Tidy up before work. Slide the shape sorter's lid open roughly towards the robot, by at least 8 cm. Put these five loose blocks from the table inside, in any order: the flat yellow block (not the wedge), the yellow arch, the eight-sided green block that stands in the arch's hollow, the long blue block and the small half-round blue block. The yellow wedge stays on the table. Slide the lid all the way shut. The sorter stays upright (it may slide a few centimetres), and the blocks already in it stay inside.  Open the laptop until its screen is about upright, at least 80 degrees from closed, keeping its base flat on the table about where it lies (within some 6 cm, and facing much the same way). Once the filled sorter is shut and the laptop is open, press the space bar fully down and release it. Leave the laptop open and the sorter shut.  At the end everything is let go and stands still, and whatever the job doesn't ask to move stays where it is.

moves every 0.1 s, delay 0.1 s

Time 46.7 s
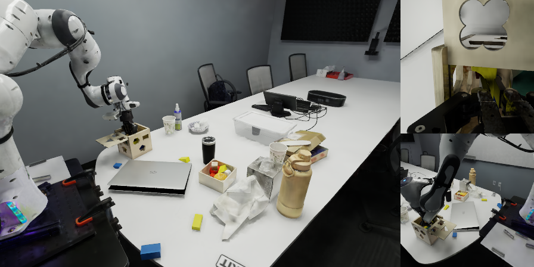C526 R403637510519597484424525560013e380495430

R500504502
R500501501
hold
hold
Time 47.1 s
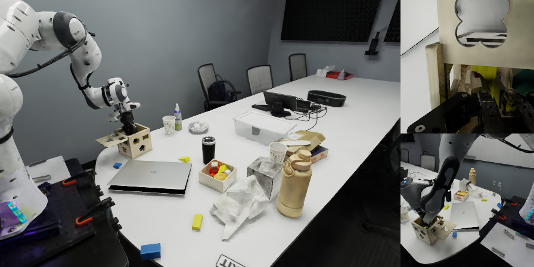C526 R403638511519597485424525561013e380497431

hold
R499499500500500501514
R499499500500500501509
R499499500500500501509
hold
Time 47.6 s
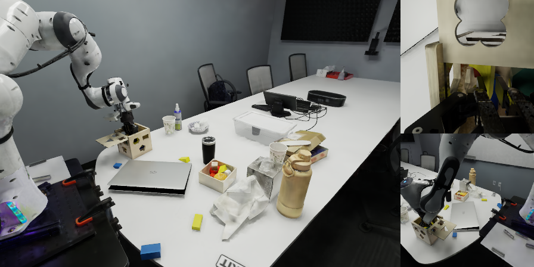C526 R403638511519597485424524561021e380497431

hold
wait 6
R497489500
R496479502
R493459504
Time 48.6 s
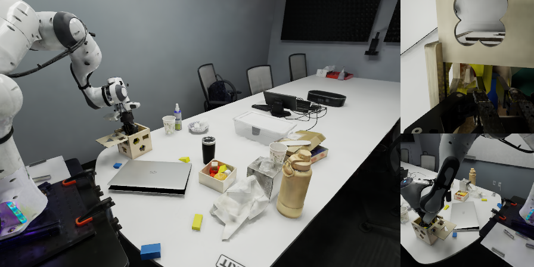C526 R403638511519597485424524561021e380496431

R491442504
R490430502498504502500
R488424499497507504500
R500446471497513508500
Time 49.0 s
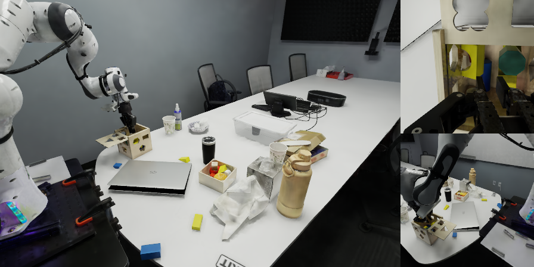C526 R401623515518597486425523563021e380489428

R513470445497517510500
R525493420497518511507
R531503406498516510507
R529504403500514509508
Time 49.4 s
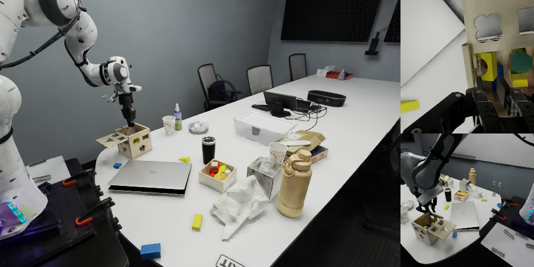C526 R405614504508598482434519573026e384479421

R525501403501513509500
R522497404501513508506
R522495405502512508500
R522494406502512508507
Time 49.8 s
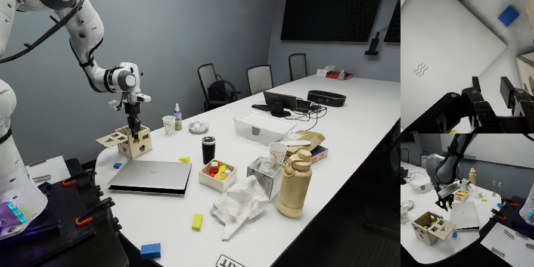C526 R416617479497598481444514582033e391470411

R524495407502512507500
R525496408502513507506
R525496409502513507500
R525497411503513507506
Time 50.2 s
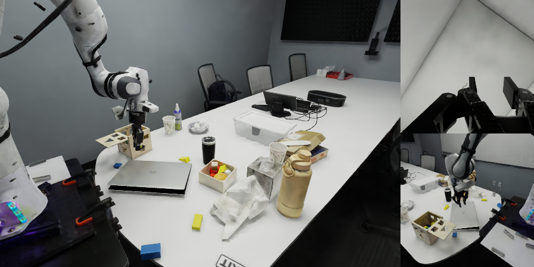C526 R426618453487598482455510589040e397463400

R525497412503512506500
R526498413503512506506
R525499414502512506500
R525502416502511506500
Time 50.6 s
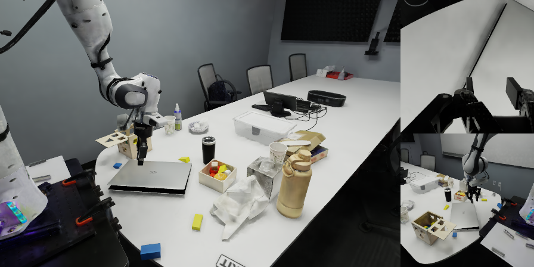C526 R436620427478596486466506594047e403460390

R525506418502510505500
R525511419503509504500
R525515421503508503500
R526521421502507503500
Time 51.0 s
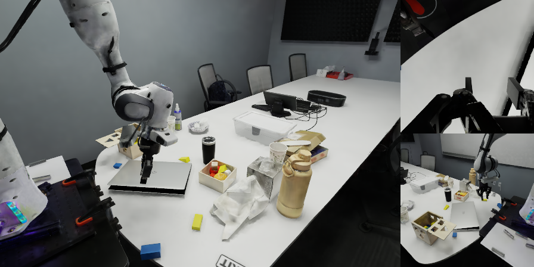C526 R445622402471595490476503597048e410459382

R527527422501506502500
R527531423501505502500
R530534425501504502500
R530533432501503502500
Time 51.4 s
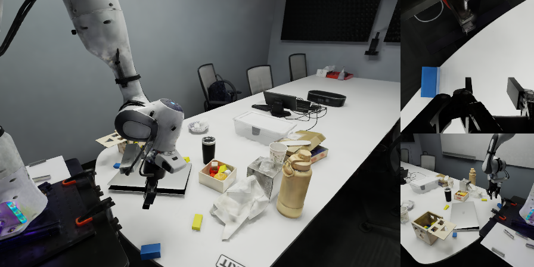C526 R453628378468594493482501598048e419463376

R529531438501503502500
R523525454
R517520468
R510513484
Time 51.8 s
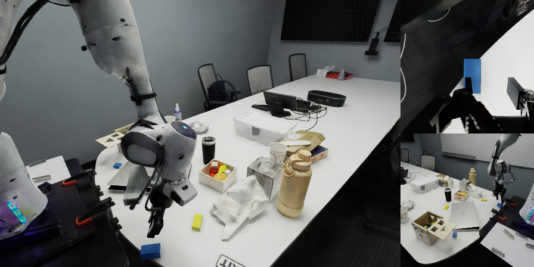C526 R460635360466594495485500599048e428470370

R506507493
R504504498
R503502498
R502501498
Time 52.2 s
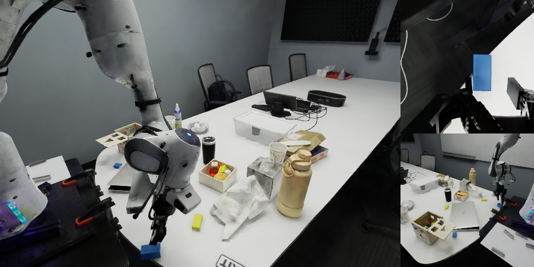C526 R462637357466594495485500599048e431472369

R501501498
R500501498
R500501498
R500501498
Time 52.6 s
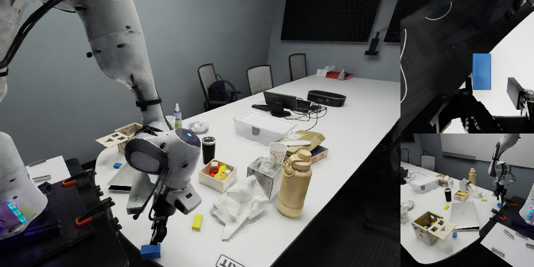C526 R462638357466594496485499599048e431472369

hold
hold
hold
hold
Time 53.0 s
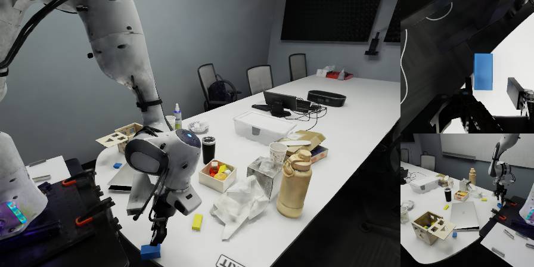C526 R462638357466594495485500599048e431473370

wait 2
R498508499500501500500
R496516499500502500500
R493526498
R491534498
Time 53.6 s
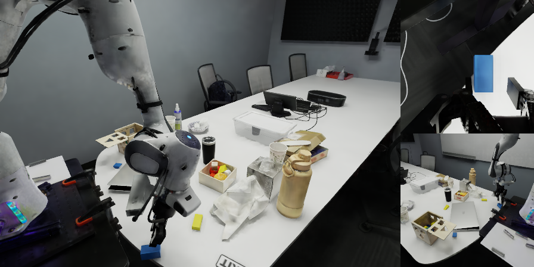C526 R461639356465594495486500599048e432474370

R492534500
R493530500
R496524501
R498519501
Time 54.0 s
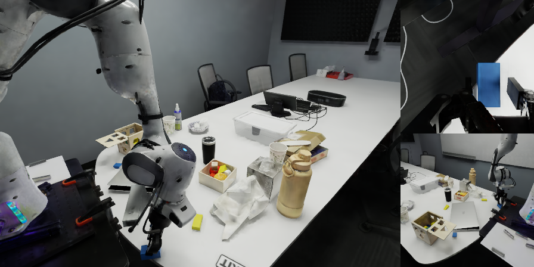C526 R458648356465593494486501599048e437480371

R501512502
R502507503
R503503504
R503501504
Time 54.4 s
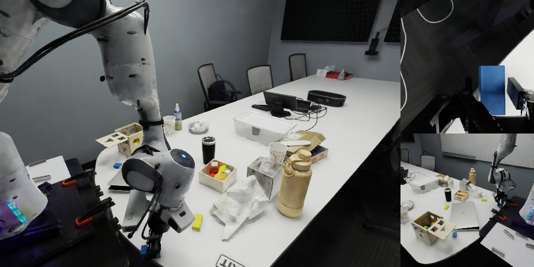C526 R457652355465593494486501599048e439483371

R502501504
R501501502
hold
hold
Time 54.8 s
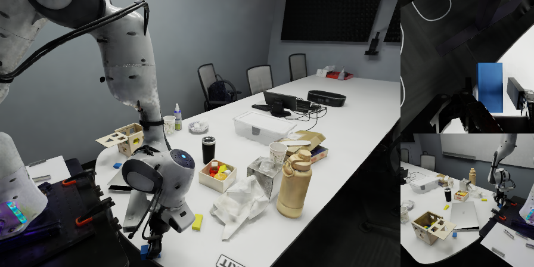C526 R458652356466594496487500599048e439483370

hold
hold
hold
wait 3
R499499500499501500460
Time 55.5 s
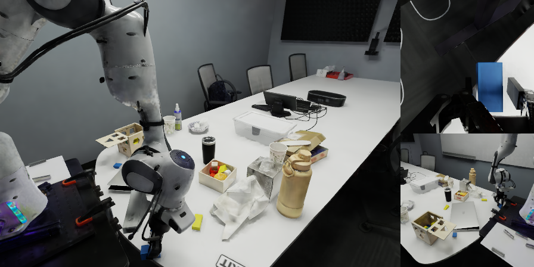C526 R458652356466594496487499599048e439483369

R499499500499501500460
R499499500499501500460
R499499500499501500464
R499499500499501500470
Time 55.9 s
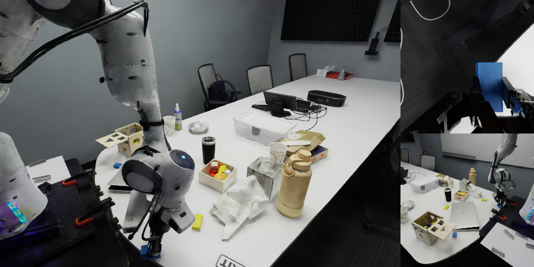C526 R458652356466594496487499599030e439483369

R499499500499501500470
R499499500499501500470
hold
hold
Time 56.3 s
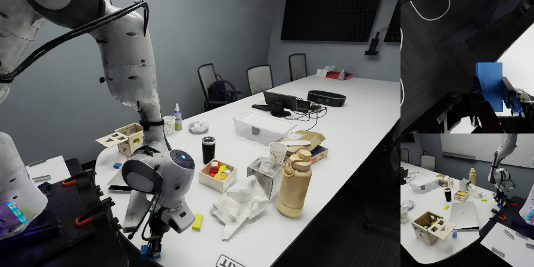C526 R458652356466594496487500599030e439483370

hold
hold
R503491499
R506482500
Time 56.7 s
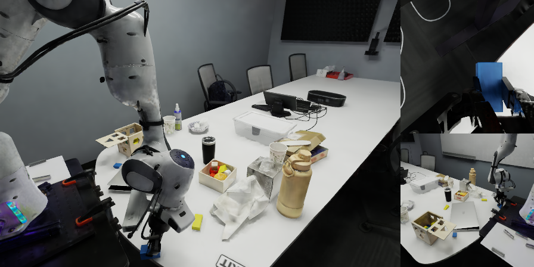C526 R458652356466594495488500599030e439483370

R511466503
R513452506
R503445526501498501490
R491444543501496501490
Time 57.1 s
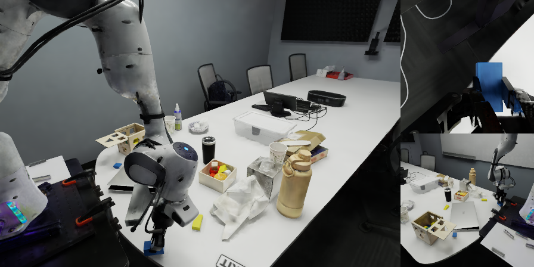C526 R462645357467594495488501599030e435478372

R477448560500494501490
R468453568499493501490
R465456570499493501490
R464458569499493500490
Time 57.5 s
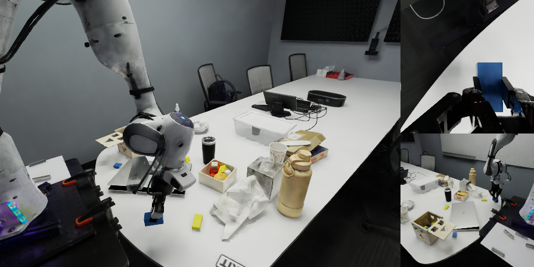C526 R458632375468595495484500599030e423467377

R466461568499492500490
R467463567499491500490
R468467568499490499490
R469471569499489499490
